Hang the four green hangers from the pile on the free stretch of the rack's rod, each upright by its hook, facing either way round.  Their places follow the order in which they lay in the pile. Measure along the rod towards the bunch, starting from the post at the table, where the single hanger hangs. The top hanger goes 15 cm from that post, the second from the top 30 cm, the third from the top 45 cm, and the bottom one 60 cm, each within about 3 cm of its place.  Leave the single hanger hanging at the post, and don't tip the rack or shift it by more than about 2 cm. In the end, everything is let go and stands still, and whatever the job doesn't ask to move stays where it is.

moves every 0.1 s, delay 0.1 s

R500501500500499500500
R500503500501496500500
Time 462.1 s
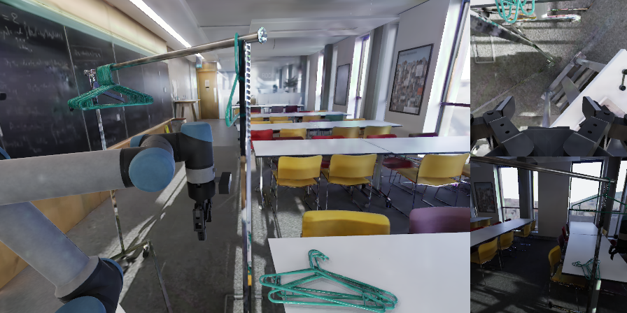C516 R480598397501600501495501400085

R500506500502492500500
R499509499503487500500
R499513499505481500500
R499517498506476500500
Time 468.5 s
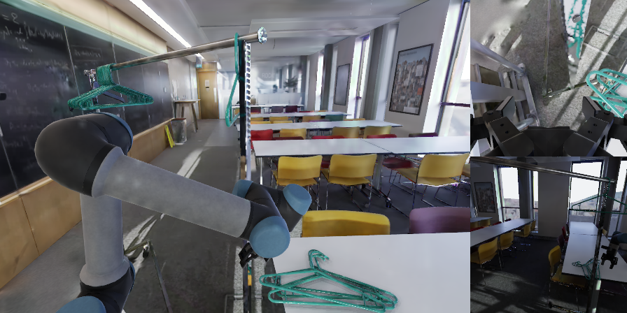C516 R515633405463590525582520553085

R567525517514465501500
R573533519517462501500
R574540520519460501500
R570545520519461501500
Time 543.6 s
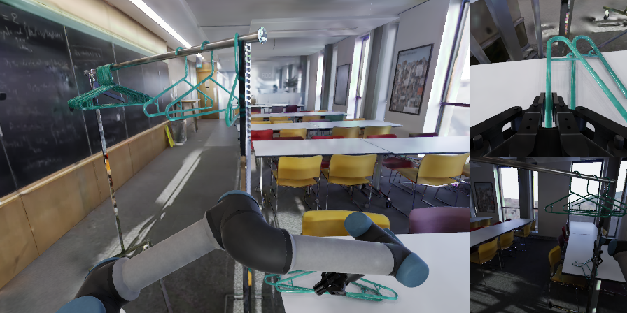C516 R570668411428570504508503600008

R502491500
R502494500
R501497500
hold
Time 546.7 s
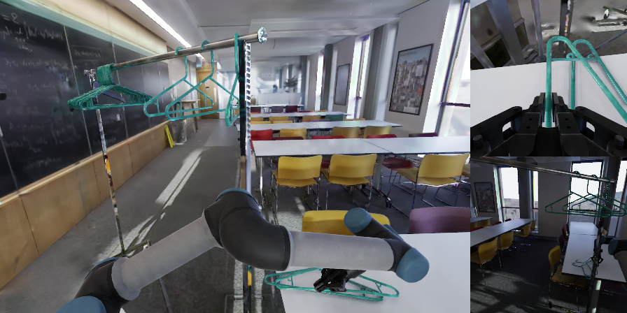C516 R569664410429570503509505599008

R454425478481507495491
R440414473478509494491
R425408468475511492491
R409406463472512491491
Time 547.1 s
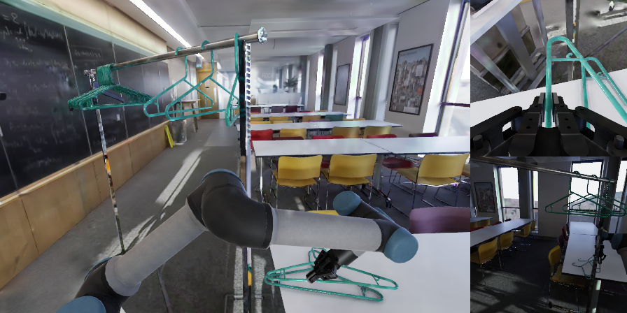C516 R559648405431572497515519597008

R426427470478510492491
R415431467477511491491
R404435464476512490491
R387438458473513488491
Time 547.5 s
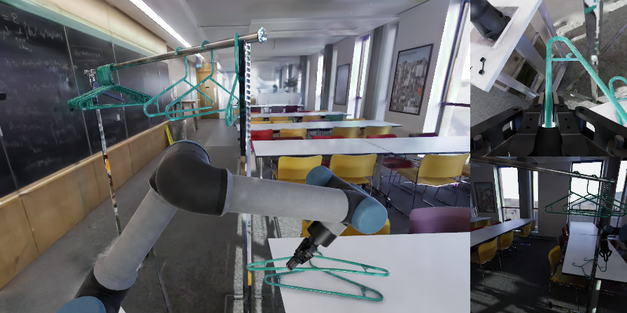C516 R539629397435575488525537590008

R407452466478511490491
R398459462477511489491
R392468460477512487491
R381476456475514486491
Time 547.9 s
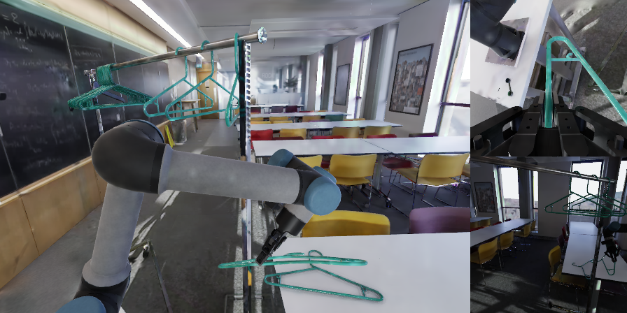C516 R515617388439576479537551578008

R405484464481511488491
R403492463481511487491
R404500464481511487491
R403507463481511487491
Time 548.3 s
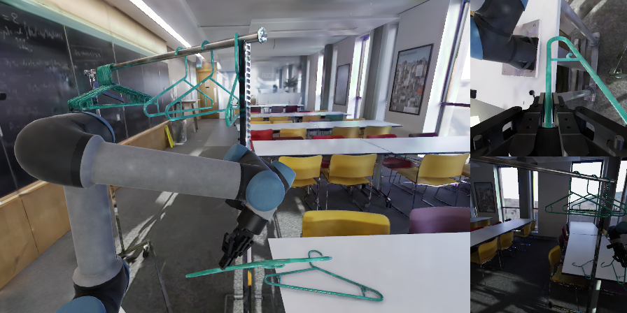C516 R490612379445578471550559563008

R406513464481511487491
R416517467483510487491
R432517473486509489491
R450514480490507491491
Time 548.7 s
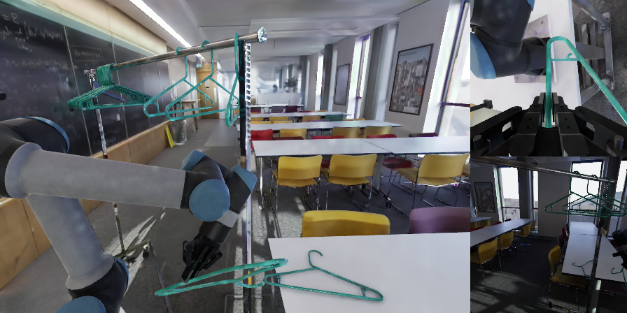C516 R468615370450578463561562549008

R468509487494504494491
R482505492497502496491
R491502496
R496501498
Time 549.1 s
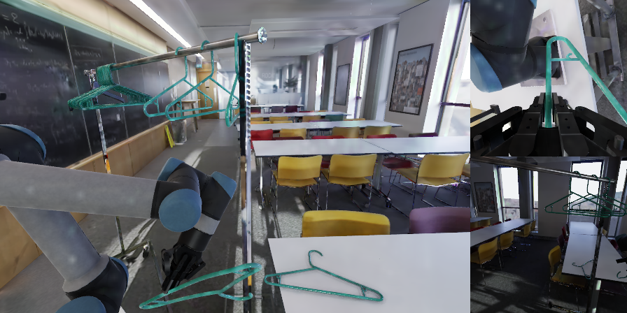C516 R458617366452578460566562542008

hold
hold
hold
hold
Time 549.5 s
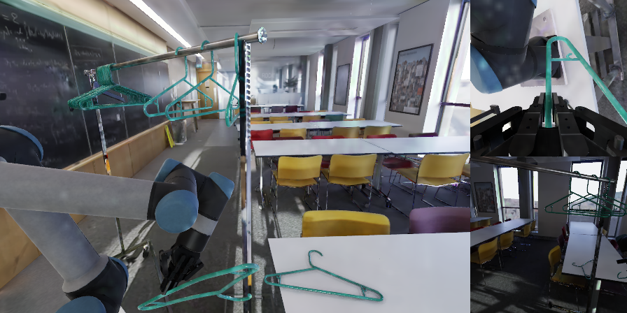C516 R457618366453579460567561542008

R501499500500499500491
R503499503499493499491
R505499507499485497491
R508498512498475495491
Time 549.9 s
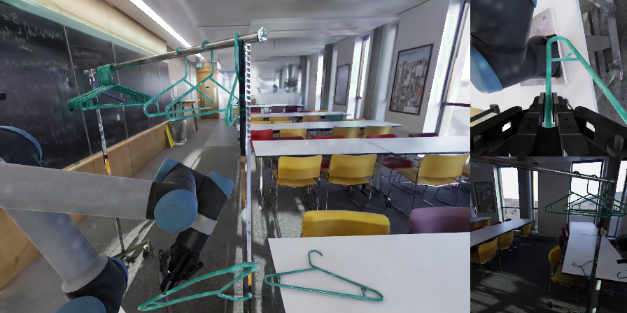C516 R457618366454579459567561543008

R511497519498465493491
R513494527497455490491
R514491537496447488491
R512487547496440487491
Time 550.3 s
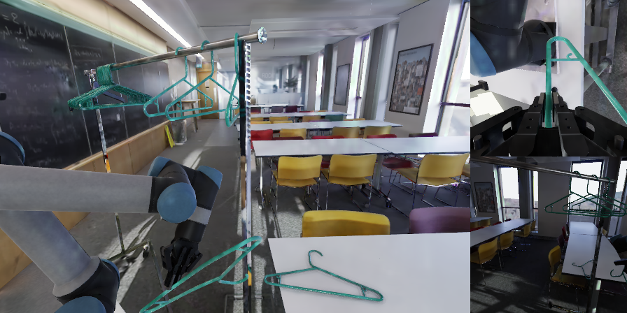C516 R460617370471580448557558558008

R509482557495436485491
R503477566495433484491
R495472573495432483491
R486468578495433482491
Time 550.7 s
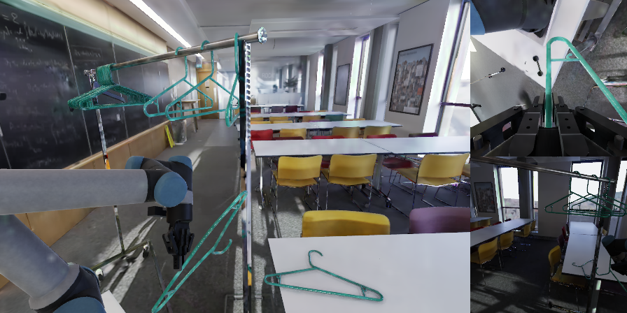C516 R463613382511579440527556579008

R476465579496435482491
R467462577497439482491
R460462572497444482491
R456463563498450483491
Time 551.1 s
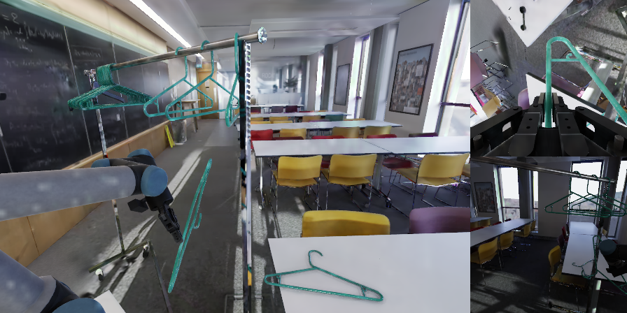C516 R458605401553572455491557582008

R456466553499457485491
R460472542499466488491
R469479529500475491491
R479487518500484495491
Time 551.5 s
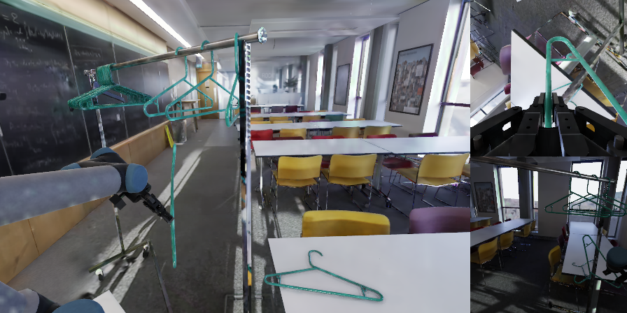C516 R448597414574564479469561573008

R488493510500491497491
R494496505500496499491
R497499503
hold
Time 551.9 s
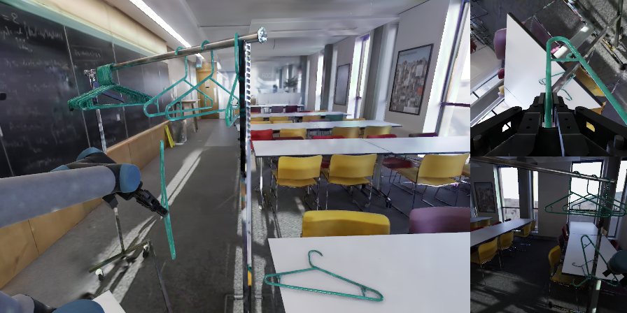C516 R444594417578561487464561570008

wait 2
R501496507502500499491
R503483526509502497491
R506465554521505494491
R509443587535508491491
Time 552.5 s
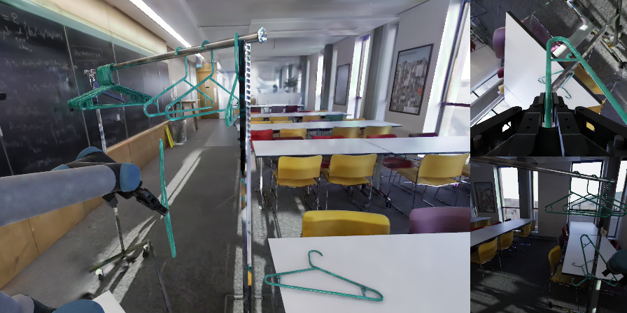C516 R444593420579561488464560572008

R510423619549511489491
R508434601542509491491
R506423620552512491491
R503443589539509494491
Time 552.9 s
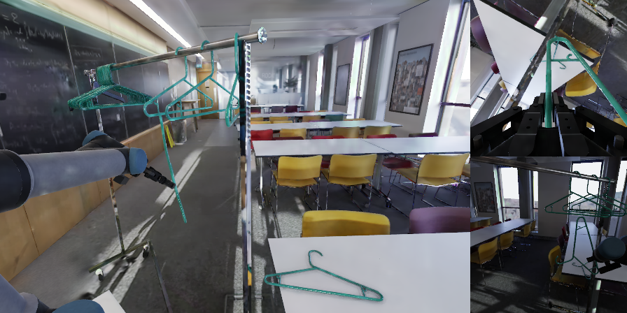C516 R446578443583556502474536590008

R501430610551511494491
R497420628562513494491
R496434606552511496491
R491429618562512497491
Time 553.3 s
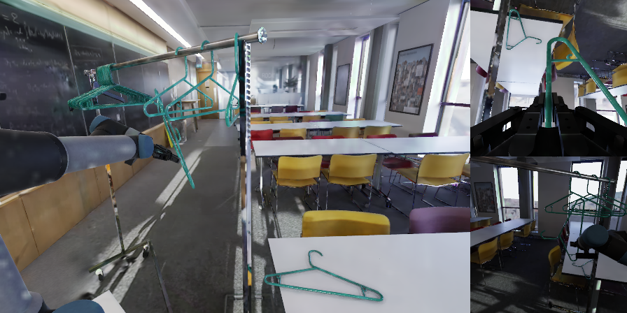C516 R446561469586548516484497599008

R486430621569513500491
R488445596556510500491
R484447598562510502491
R480454593564510504491
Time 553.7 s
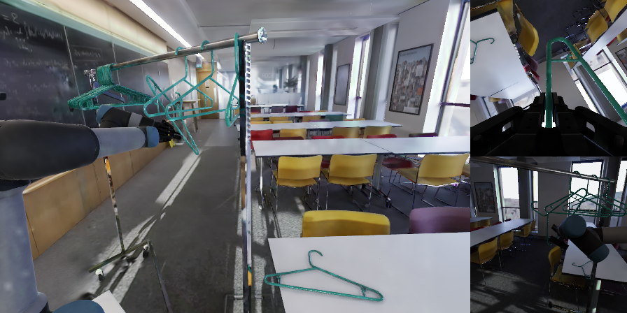C516 R443545497589535529493448585008

R477460589567510506491
R476468580565509507491
R478478565557507507491
R482487546543505506491
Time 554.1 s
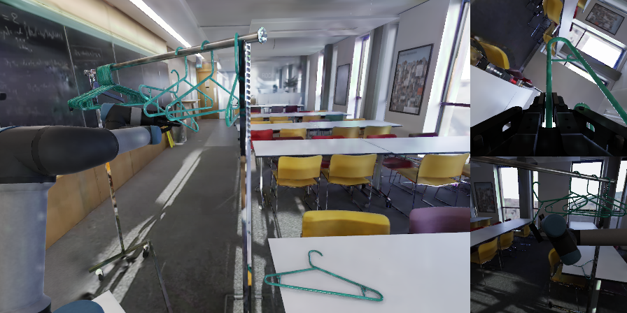C516 R439535516590523536500415553008

R488494529528503504491
R493498516516502502491
R497500508508501501491
R499501504504501500491
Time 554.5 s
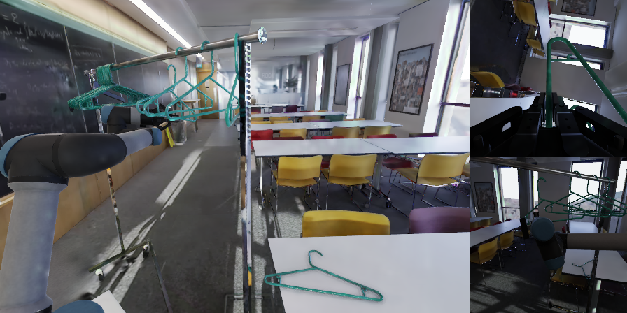C516 R434532527591514539506402521008

R500501502
R500502502
R500501501
hold
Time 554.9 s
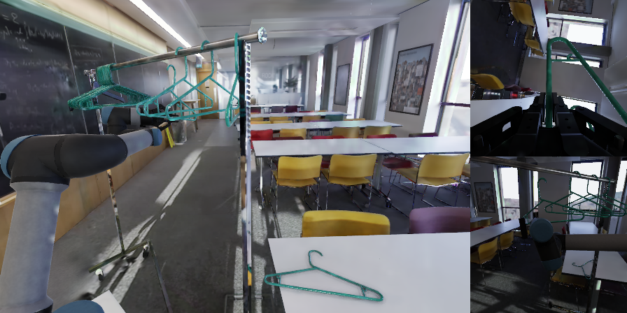C516 R434532528591513539506402518008

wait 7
R501494501
R501488501
R502482502500499500491
R502478503
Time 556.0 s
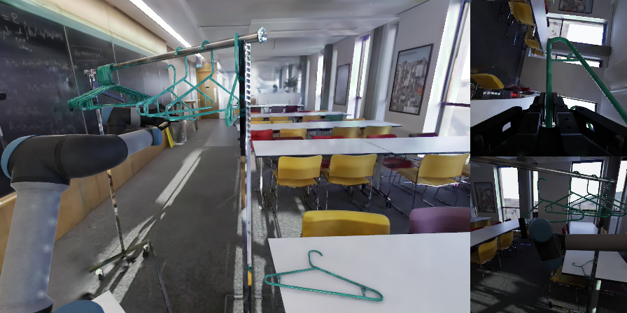C516 R434531528591513539506402518008

R502476503
R503479502
R503479501
R502479500
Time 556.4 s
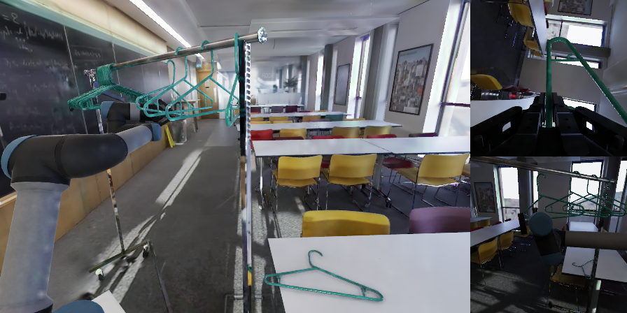C516 R434526529591513540506402518008

R502478499
R502477498
R502478498
R501478495502500499491
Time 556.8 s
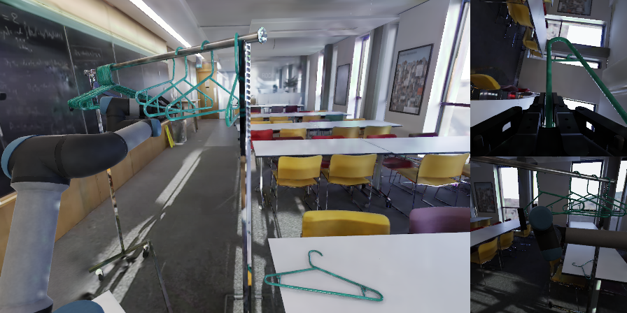C516 R434521529591513540506402519008

R500477493504500498491
R498476490505500498491
R498477490505500498491
R496481488507500498491
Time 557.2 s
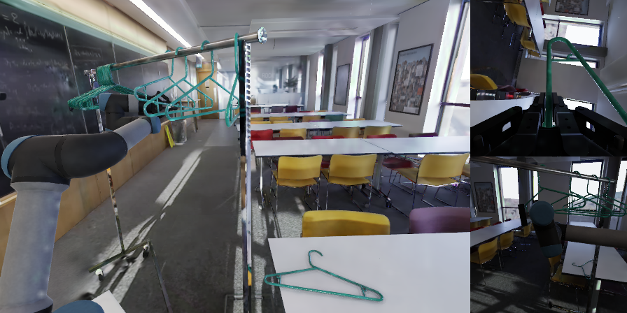C516 R434517528591511540505402517008

R496484487508500497491
R495486485509500497491
R496488486508500497491
R496495488507500498491
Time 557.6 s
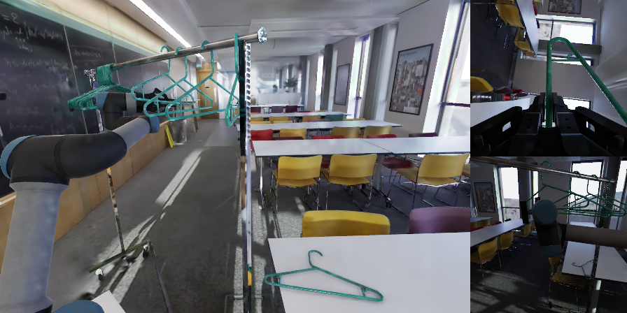C516 R433513526591507541503401511008

R497500490505500498491
R497504492504500498491
R498505493504500499491
R498506494503500499491
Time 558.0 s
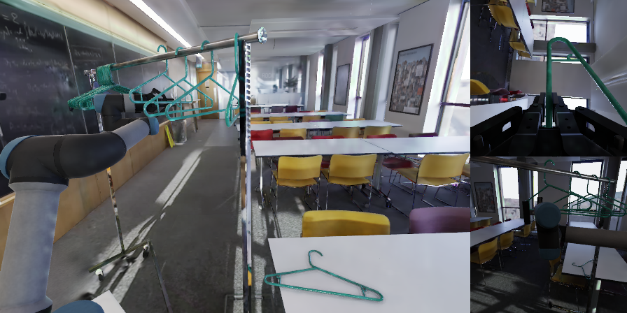C516 R432513523591504541501400507008

R498506495503500499491
R499505495
R499505496
R500505497
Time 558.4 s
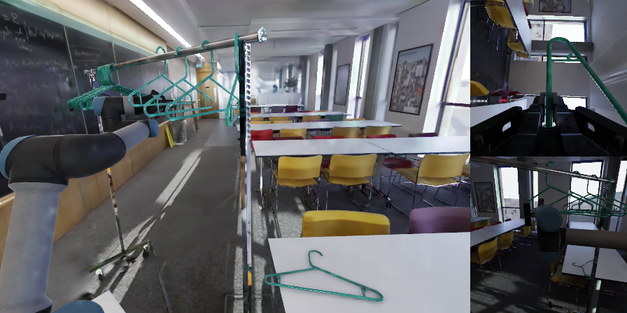C516 R432514522591502541500400504008

R500505498
R500505499
R500504499
R500504499
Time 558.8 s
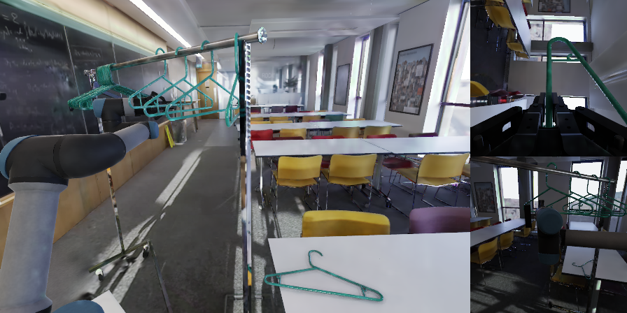C516 R432515522591502541500400504008

R500504499
R500504499
R500504499
R500504499
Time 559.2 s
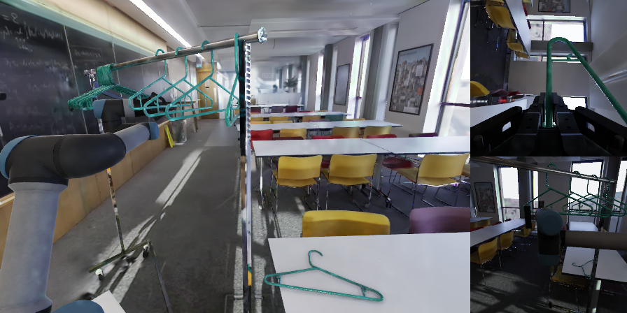C516 R432516522591502541500400504008

R500504499501500500491
R500504499
R500504499
R500504499
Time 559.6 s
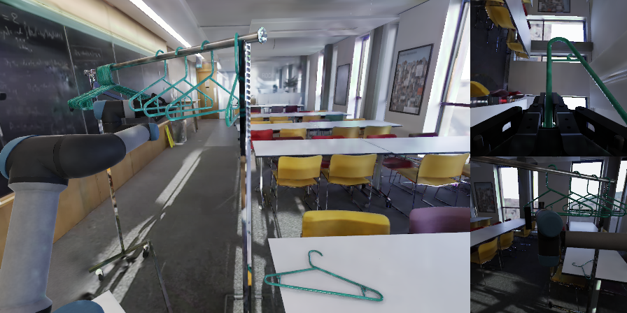C516 R432517522591501541500400504008

R500504500
R500503500
R500502500
hold
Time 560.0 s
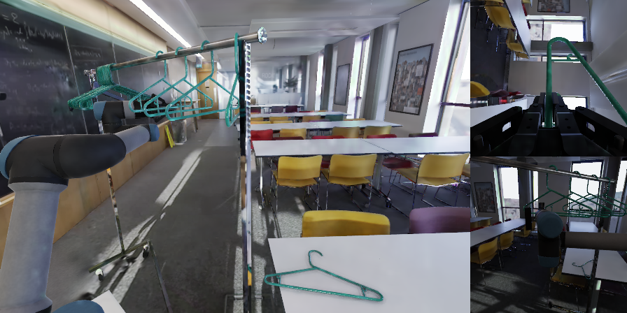C516 R432518522591501541500400503008

hold
hold
R499501500500500500514
R499501500500500500514
R498501500500500500514
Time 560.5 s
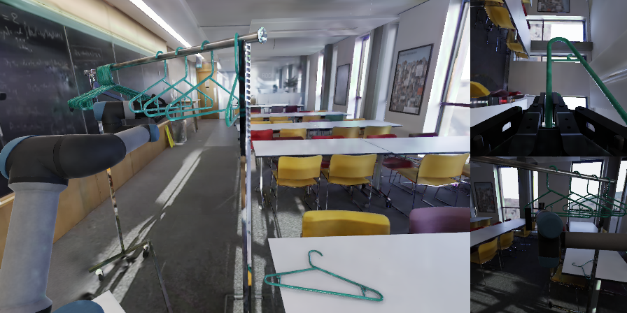C516 R432518522591501541500400503008

R497501501500500500514
R496500501500500500505
R494500501
R493500501
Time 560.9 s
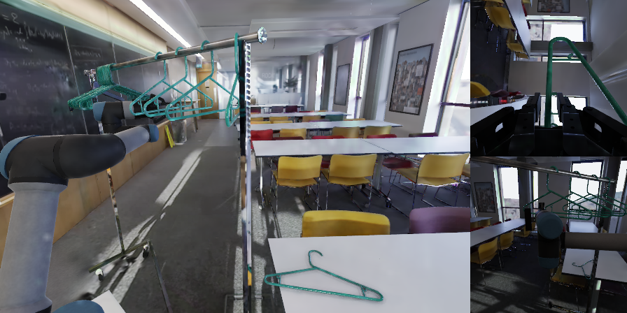C516 R431518522591501541500400503022

R493499501
R493499501
R495499501
R495499501
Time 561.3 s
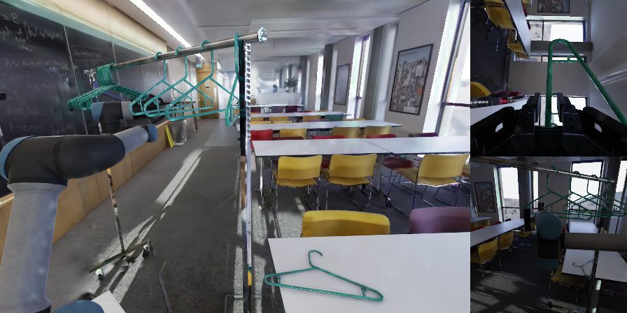C516 R429518522591501541500400503022

R496499501
R496499501
R496499500
R496499500
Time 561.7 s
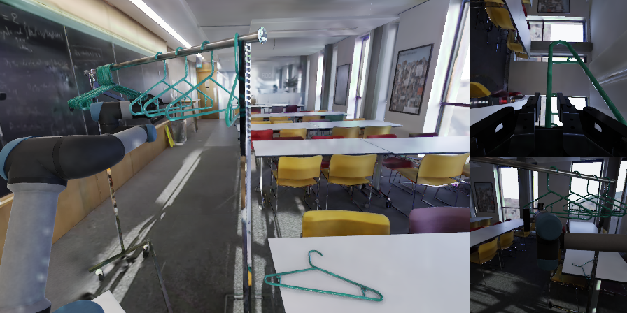C516 R428518522591501541500400503022

R496499500
R496499501
R496499501
R496499501
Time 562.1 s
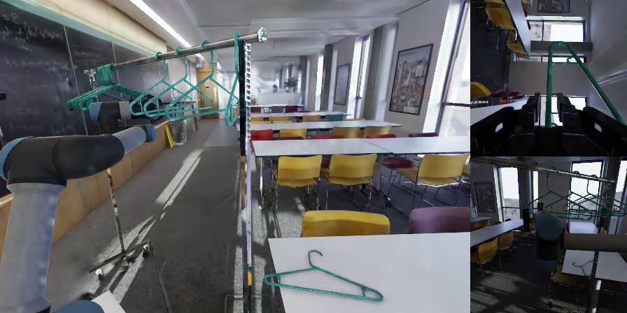C516 R427518522591501541500400503022

R496499501
R496499501
R496499501
R497499501
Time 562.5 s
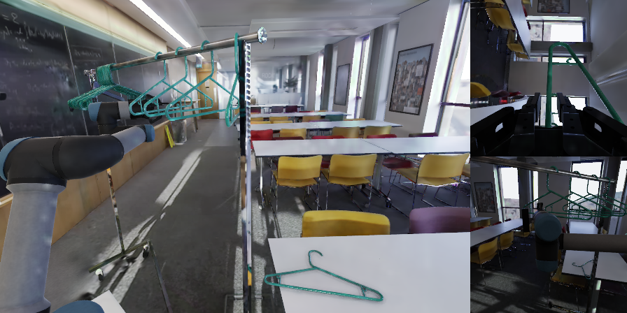C516 R426519522591501541500400503022

R498499500
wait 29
R501504503496499499500
R502516509483496496500
R504537515465490493500
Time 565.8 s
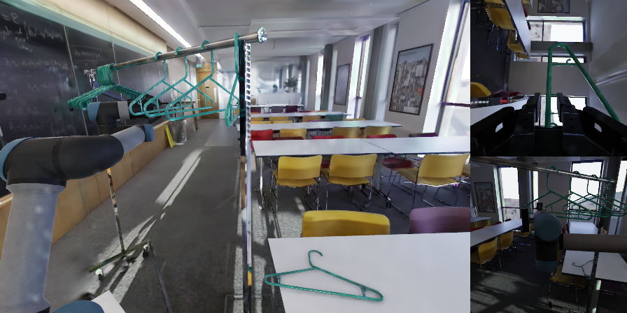C516 R426519522591501542500400504022

R506564517445484491500
R507596510427477490500
R506627495416472492500
R505607489432477495500
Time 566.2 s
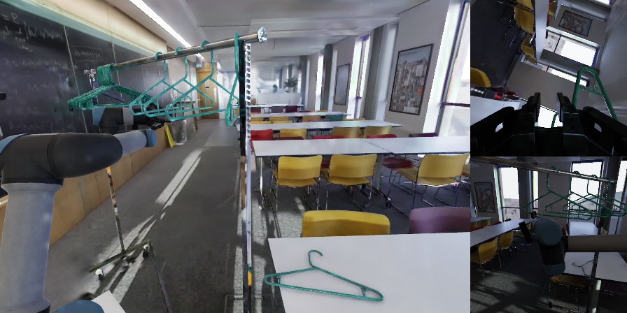C516 R426533527586513549490410543022

R502622469431476498500
R499626453434476501500
R499599457450481501500
R497595450453482503500
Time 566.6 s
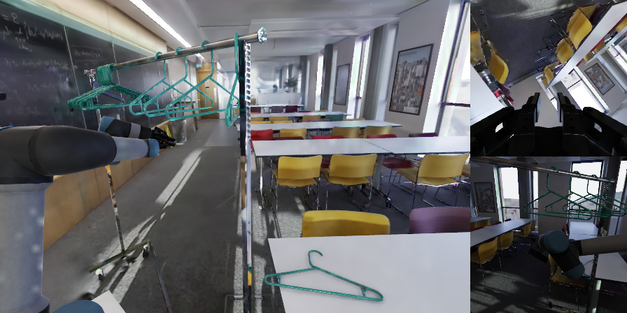C516 R427563522576541550473450582022

R497574456465486503500
R498550466475491503500
R499530477485495502500
R500514486492497501500
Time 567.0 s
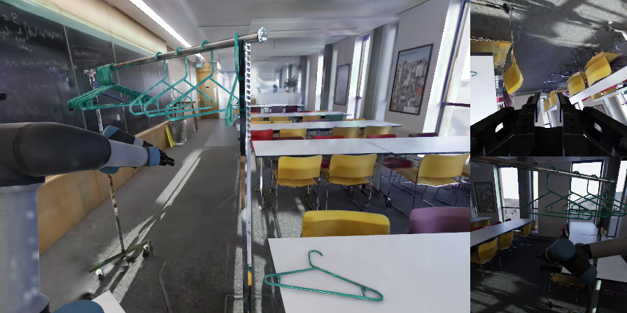C516 R426583512570558543463478590022

R501504492497499500500
R501499496
R501497497
R501496498
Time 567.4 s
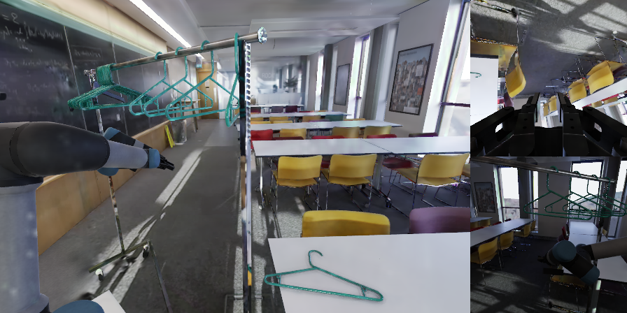C516 R426586510569560541462482591022

R501496499
R501497500
hold
hold
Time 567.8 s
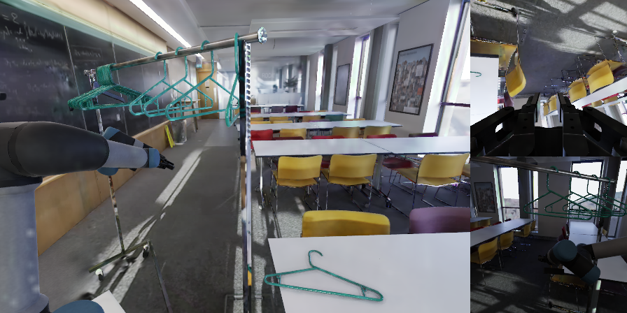C516 R426585509569560541462482591022

R505501499499500501500
R518504493496502501500
R538509483493503503500
R562515469488506505500
R586522452484508507500
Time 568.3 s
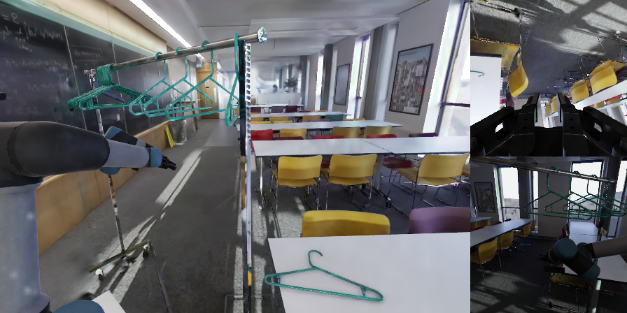C516 R431586508569562538463484592022

R604529433480510510500
R585525443483508509500
R591529426481510512500
R594534408480512516500
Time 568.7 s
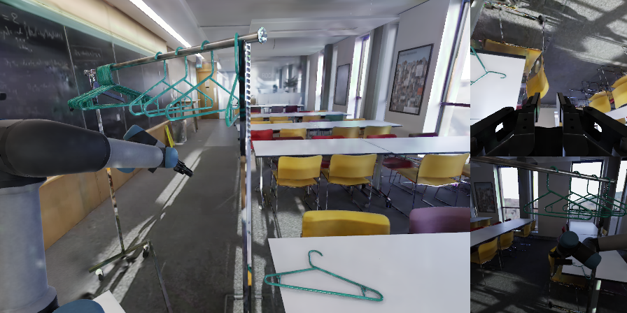C516 R453591495567570524471496595022

R574528423484510514500
R578534402483512518500
R575538384483514522500
R557531404487511518500
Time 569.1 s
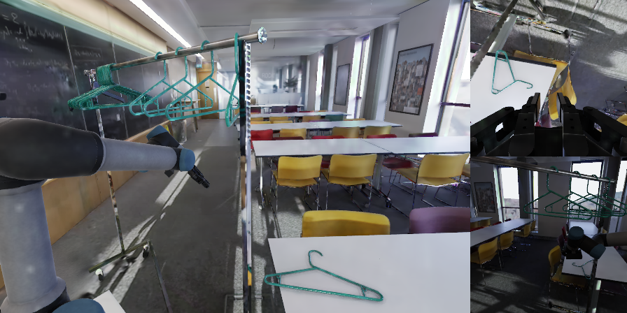C516 R473598475559580507479507598022

R553535386487513523500
R542538374488515527500
R529531398491513522500
R520534387493515526500
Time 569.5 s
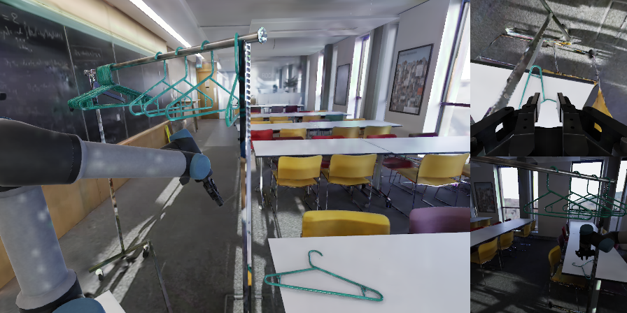C516 R488606448544589491488516598022

R507535383496516528500
R495537377498518531500
R492529404500515525500
R482528410502516526500
